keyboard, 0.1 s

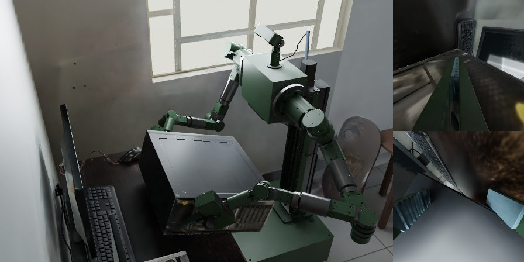R -172 1139 1428, -19 25 -95, 69 73 5, 86. L -35 1067 1003, -86 51 2, -51 -85 -16, 0. Camera 1201, 0 56 83, 100 0 0

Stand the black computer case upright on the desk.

-
